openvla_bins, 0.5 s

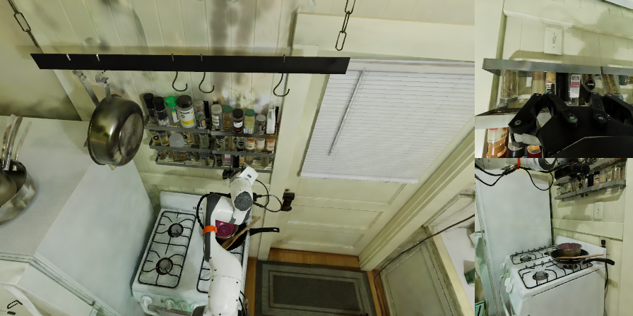R -6 51 1292, -8 -33 94, -100 7 -6, 56. Camera 1537, 0 -67 -74

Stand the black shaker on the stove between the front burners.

127 107 152 128 127 127 164
